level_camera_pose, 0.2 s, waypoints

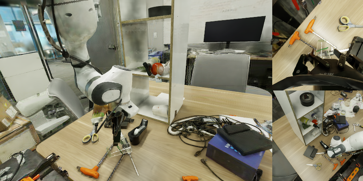R -134 459 483, -22 97 -4, -18 0 98, 80. Camera 563, -3 41 91, 100 7 0
R466615371478597496482500598080

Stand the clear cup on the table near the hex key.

R464626371479598496482500598080
